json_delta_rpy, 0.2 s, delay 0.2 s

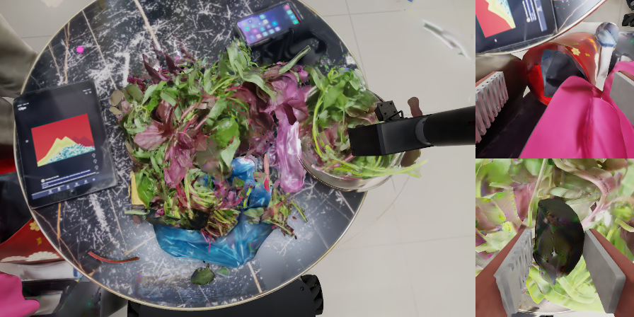R 536 -262 109, 27 3 -96, 14 -99 1, 33. L 401 411 164, 31 0 -95, -95 -3 -31, 70. Camera 360 18 648, 26 -7 -96, -6 -100 5

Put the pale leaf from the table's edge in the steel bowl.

{"right": {"position": {"x": -1.0, "y": 2.1, "z": -9.0}, "grip": 0.41}}
